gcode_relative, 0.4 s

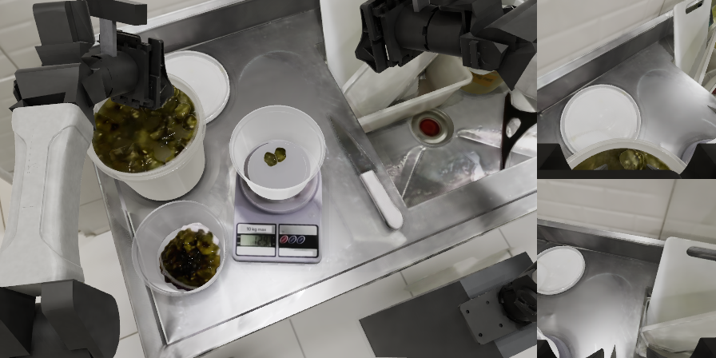R 440 -222 220, 78 21 -59, 25 -97 0, 46. L 526 117 175, 49 -58 -65, -68 -72 13, 41. Camera 84 99 764, 35 -14 -92, -38 -93 0

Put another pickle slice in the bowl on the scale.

T1 G91 G1 X0.0 Y0.0 Z0.0 A0.0 B0.0 C0.0 S45.3
T2 G91 G1 X1.6 Y-1.2 Z-10.3 A0.1 B0.2 C0.1 S41.0
